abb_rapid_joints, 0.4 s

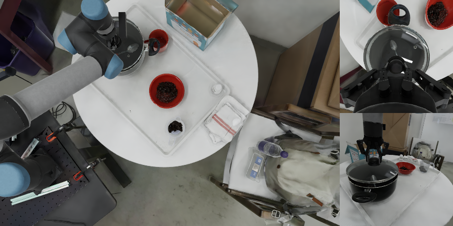R joints -176 -60 98 -128 -90 46, 613 174 181, 1 0 -100, -67 -74 -1, 42. Camera 494 -285 1260, 7 7 -100, 71 -70 0
MoveAbsJ [-176.4,-60.3,97.9,-127.9,-89.8,45.6], vmax, fine, tool0;
g_MoveTo 41.8;

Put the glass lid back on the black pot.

MoveAbsJ [-176.4,-58.8,98.7,-130.1,-89.8,45.6], vmax, fine, tool0;
g_MoveTo 1.6;
